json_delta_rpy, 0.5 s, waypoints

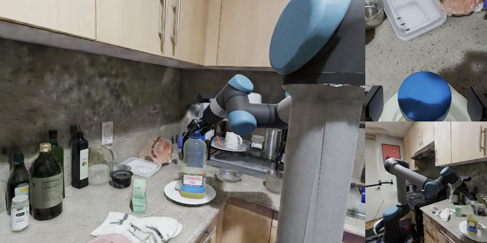R 566 -296 278, 68 -18 -71, -26 -97 0, 66. Camera 83 460 475, 58 -80 -17, -80 -60 6

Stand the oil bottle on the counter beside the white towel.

{"arm": {"position": {"x": 4.5, "y": 0.5, "z": -3.3}, "rotation": {"roll": -0.2, "pitch": -0.1, "yaw": 0.0}, "grip": 0.77}}
